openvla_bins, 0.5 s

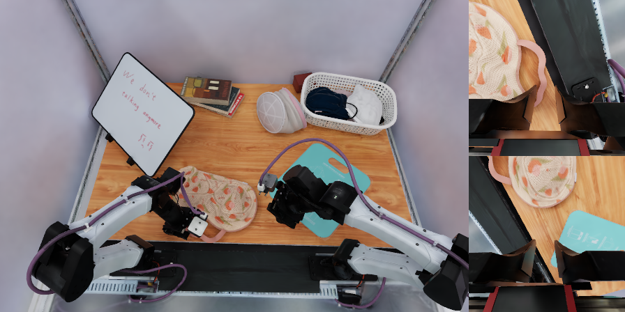R 141 169 873, -49 24 84, 42 -78 47, 44. L -142 237 917, 55 65 53, -43 76 -49, 38. Camera 955, -1 -51 -86

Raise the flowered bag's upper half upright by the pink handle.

128 128 128 127 127 129 137 131 137 138 126 127 127 118
